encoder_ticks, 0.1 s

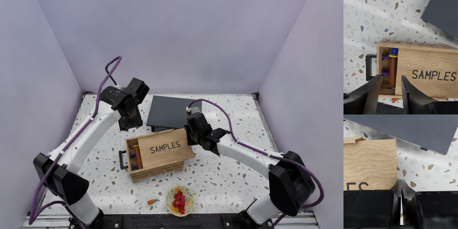R joints 37 90 62 -18 16 18, 346 -86 127, 68 19 -71, 22 -97 -4, 0. L joints -30 98 106 -78 -21 -44, 322 166 249, 46 16 -88, 31 -95 -1, 30. Camera -110 21 871, 62 -2 -78, -2 -100 2
2472,3076,2749,1845,2226,2257,0,1703,3158,3254,1158,1804,1551,30

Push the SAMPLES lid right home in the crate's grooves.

2480,3098,2757,1828,2231,2263,0,1703,3158,3254,1158,1804,1551,30
